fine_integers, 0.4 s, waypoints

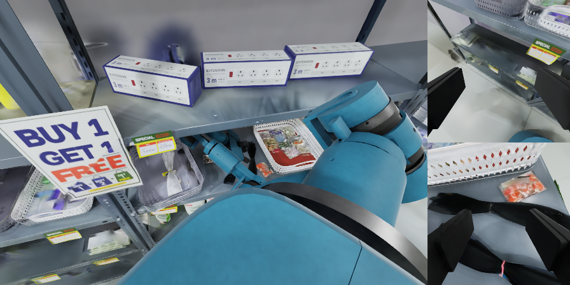R 328 -592 65, -42 -52 -74, -73 68 -6, 53. L 487 300 117, 78 0 -62, 0 -100 0, 72. Base. Head -49 46. Camera 40 -44 772, 46 -52 -72, -75 -66 0
32791,-59171,6538,9532,-22635,4487,5347,48670,29990,11720,28288,-80,13655,7200,0,0,0,-8546,7979

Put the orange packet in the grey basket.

31247,-59920,6552,5488,-23623,3073,5566,48681,29997,11693,28260,-58,13675,7200,-30,-4,-3,-8523,7979
